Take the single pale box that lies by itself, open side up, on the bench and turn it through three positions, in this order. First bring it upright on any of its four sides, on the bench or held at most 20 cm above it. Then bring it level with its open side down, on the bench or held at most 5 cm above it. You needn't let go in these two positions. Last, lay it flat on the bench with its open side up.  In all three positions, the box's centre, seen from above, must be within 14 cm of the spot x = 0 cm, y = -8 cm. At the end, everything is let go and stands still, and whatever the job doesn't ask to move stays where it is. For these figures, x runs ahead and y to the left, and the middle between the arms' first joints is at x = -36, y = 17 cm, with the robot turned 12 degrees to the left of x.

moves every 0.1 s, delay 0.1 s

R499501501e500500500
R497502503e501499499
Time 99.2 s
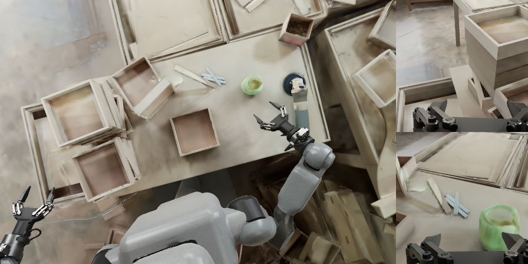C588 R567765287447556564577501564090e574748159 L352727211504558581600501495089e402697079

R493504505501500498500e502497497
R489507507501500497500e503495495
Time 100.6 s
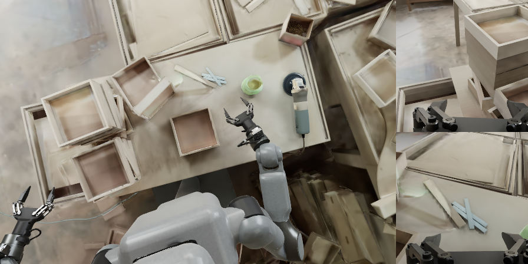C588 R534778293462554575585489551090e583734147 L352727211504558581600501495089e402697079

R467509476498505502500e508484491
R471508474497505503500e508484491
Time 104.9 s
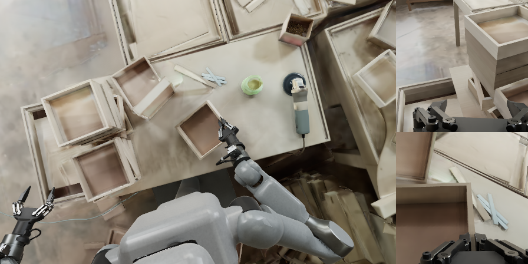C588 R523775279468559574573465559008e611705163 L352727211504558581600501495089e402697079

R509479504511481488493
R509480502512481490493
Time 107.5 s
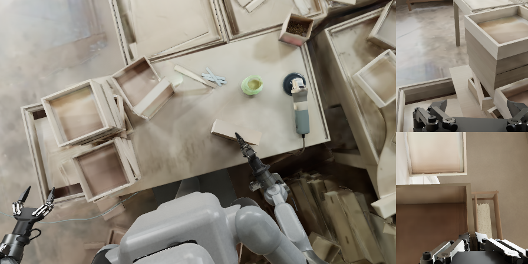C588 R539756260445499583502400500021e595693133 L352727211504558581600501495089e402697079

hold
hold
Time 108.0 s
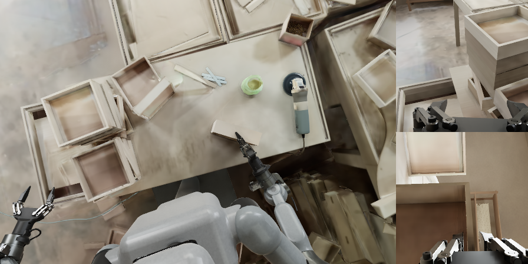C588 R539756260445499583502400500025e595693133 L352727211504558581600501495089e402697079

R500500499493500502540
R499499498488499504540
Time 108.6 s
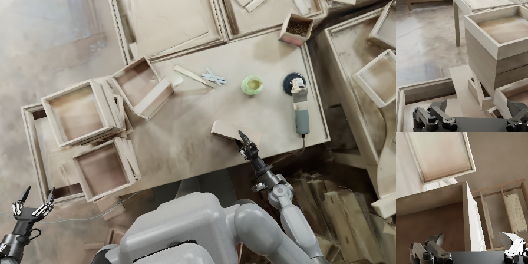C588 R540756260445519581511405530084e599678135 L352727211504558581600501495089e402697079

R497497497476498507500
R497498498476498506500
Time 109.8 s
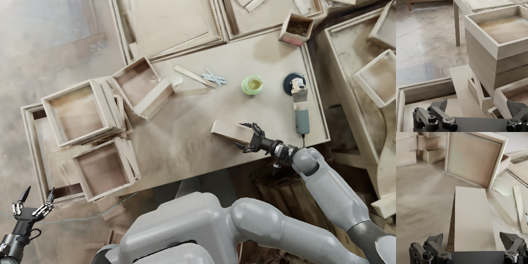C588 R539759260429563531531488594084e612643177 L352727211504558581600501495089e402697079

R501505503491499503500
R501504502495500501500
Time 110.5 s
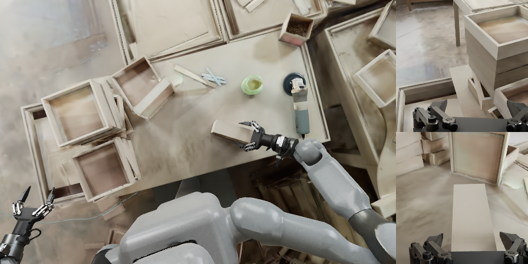C588 R539761260427564523530500595084e614645182 L352727211504558581600501495089e402697079

R500500501500500500460
R500500500500500500463
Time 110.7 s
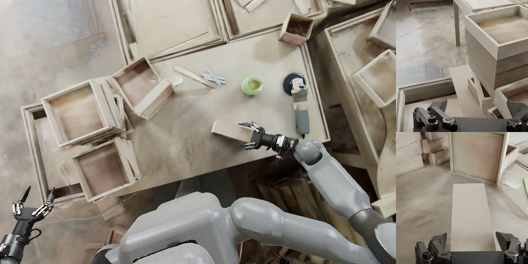C588 R539761260427564523530500595065e614645182 L352727211504558581600501495089e402697079

R500500500500500500481
R500500500500500500481
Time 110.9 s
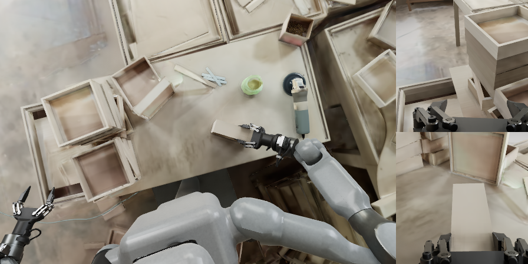C588 R539761260427564524530500595056e614645182 L352727211504558581600501495089e402697079

R500500500500500500481
R499493497505500499490
R498485494509500497490
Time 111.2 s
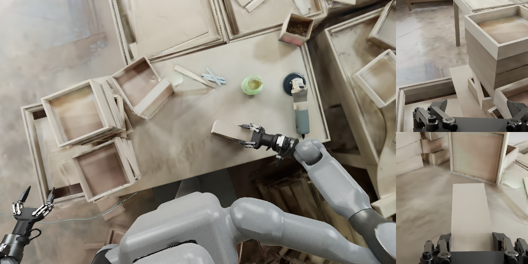C588 R539761260427564524530498595056e614645181 L352727211504558581600501495089e402697079

R498481492517500495490
R498480492524499494490
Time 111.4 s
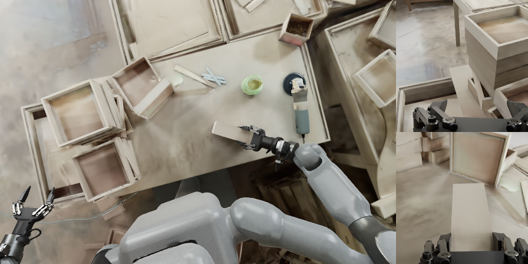C588 R539758259429564529529489595056e612642176 L352727211504558581600501495089e402697079

R499491491525499494490
R500501493525499494490
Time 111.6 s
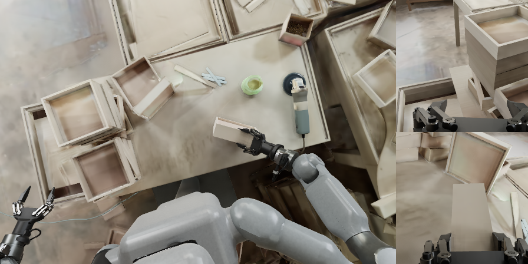C588 R539756257432562539526470592056e608641167 L352727211504558581600501495089e402697079

R500508494524499496490
R500511497525498496490
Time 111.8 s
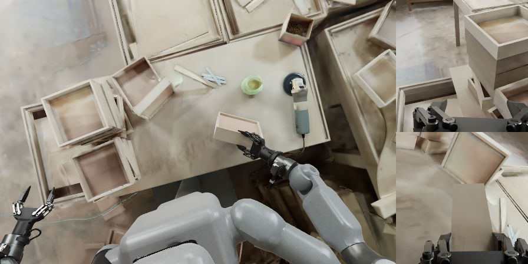C588 R540757255434557549521452585056e607645159 L352727211504558581600501495089e402697079

R503517499525499496490e494556457
R505519500526499497490
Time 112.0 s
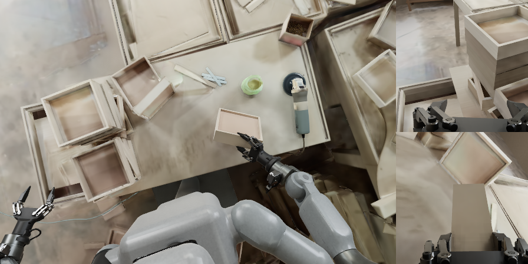C588 R540760254435550556516436575056e606654152 L352727211504558581600501495089e402697079

R506523500526499498490
R507527501526499498490e490565478
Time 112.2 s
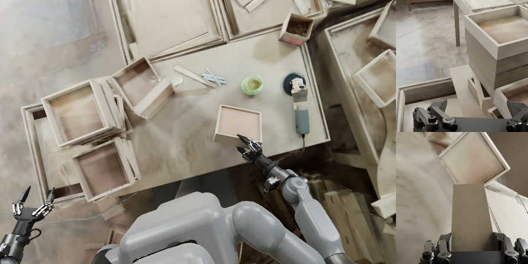C588 R541766253434539565511420559056e604670142 L352727211504558581600501495089e402697079

R508531502526500497490e493564491
R507534501525499497490
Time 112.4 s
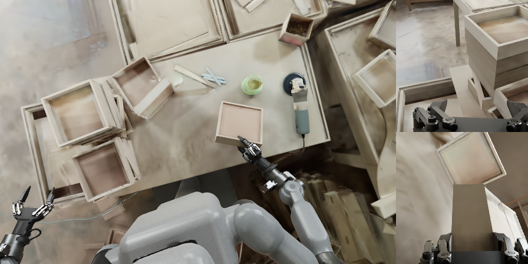C588 R543772253434527570507409542056e602683139 L352727211504558581600501495089e402697079

R506533501522499498490
R506531504520500498490e495555513
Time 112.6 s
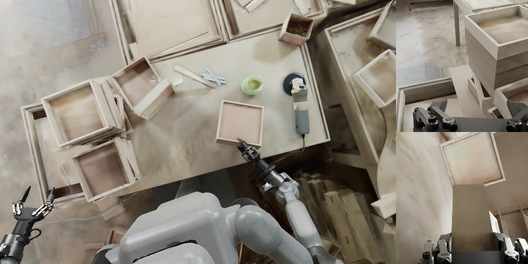C588 R544778252434520572505405530056e600692139 L352727211504558581600501495089e402697079

R504524504517500499490e499543517
R501520502513499499490
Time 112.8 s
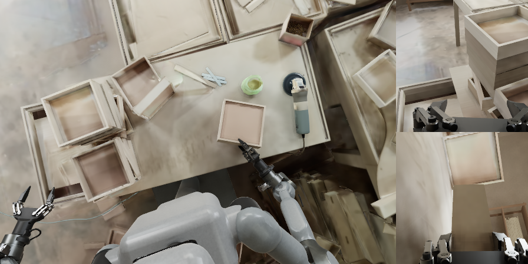C588 R545785252434509574503401514056e599704141 L352727211504558581600501495089e402697079

R501513504509500499490
R500508504506500500490
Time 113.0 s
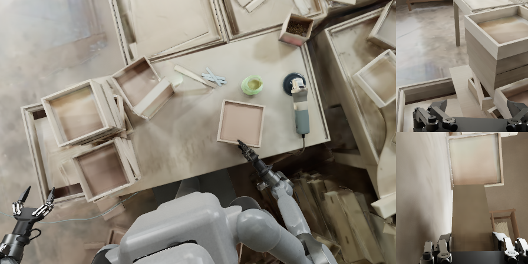C588 R546788252433505574501400508056e598709144 L352727211504558581600501495089e402697079

R500502503504500501490
R500500502
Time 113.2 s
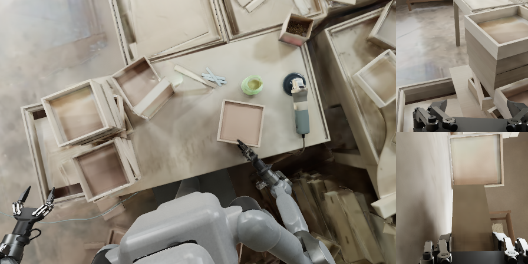C588 R546789252433503574502400506056e598712144 L352727211504558581600501495089e402697079

R500498502
R499497501
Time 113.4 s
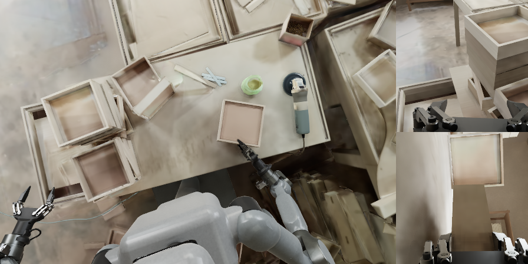C588 R546789252433503574502400505056e598712145 L352727211504558581600501495089e402697079

R499497501
R499497501
R499497501
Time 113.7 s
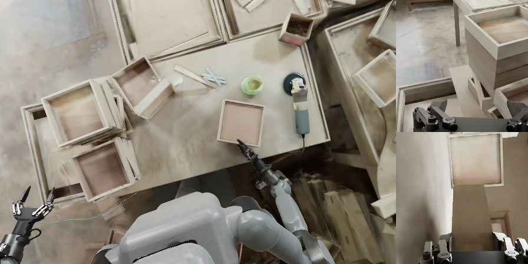C588 R546789252433502575502400505056e597712145 L352727211504558581600501495089e402697079

R499498501
hold
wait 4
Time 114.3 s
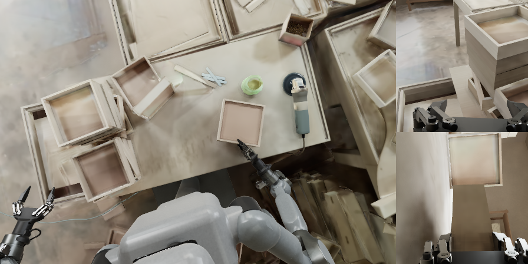C588 R545789253433502575502400505056e597712144 L352727211504558581600501495089e402697079

R498490501494502501490
R496480502489505502490
R494468501483508503490
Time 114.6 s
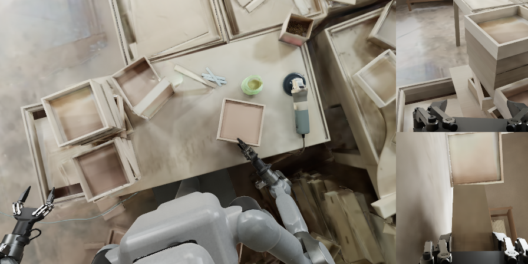C588 R545785254436507577504401512056e597706141 L352727211504558581600501495089e402697079

R493463502477510505490
R493459503477509507490e505433488
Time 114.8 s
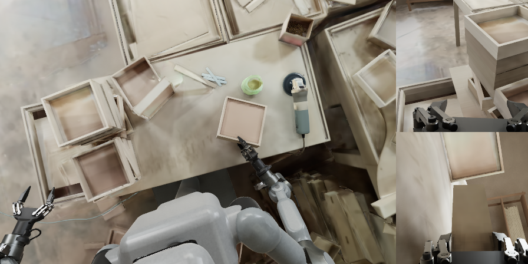C588 R545781255441515579507403524056e597699138 L352727211504558581600501495089e402697079

R493460505477509508490e508434498
R493466507477509508490
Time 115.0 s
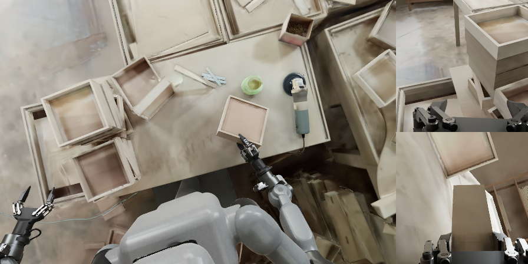C588 R544773257447526581516410539056e598686135 L352727211504558581600501495089e402697079

R492466508478508509490
R495470510478508510490
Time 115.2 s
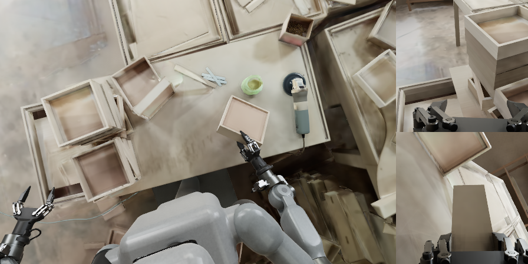C588 R544767259451536580526419553056e599675136 L352727211504558581600501495089e402697079

R496473512479508510490
R497477512479507511490
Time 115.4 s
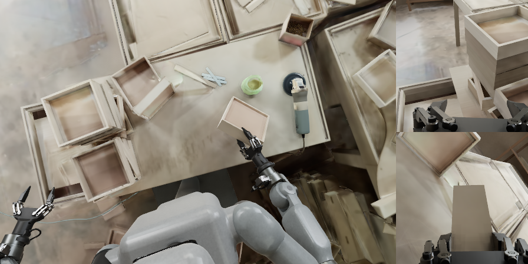C588 R544761262454545577537431562056e601665139 L352727211504558581600501495089e402697079

R499479513480508512490
R503484515481508512490
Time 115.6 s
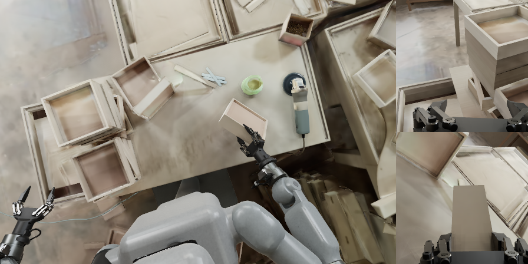C588 R544756265455554571551450570056e602658143 L352727211504558581600501495089e402697079

R504487515481508513490
R507490516482508514490
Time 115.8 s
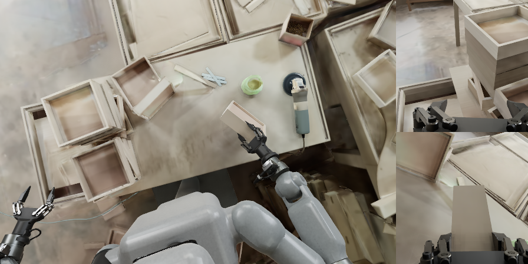C588 R545754267455558567559463572056e603655146 L352727211504558581600501495089e402697079

R510492517483508514490
R510496514484509515490
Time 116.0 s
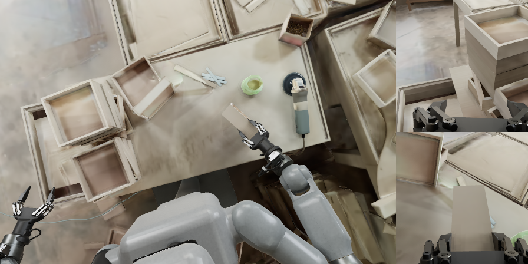C588 R546752270452562562567480572056e605655149 L352727211504558581600501495089e402697079

R508497512485509516490
R505500507485510517490
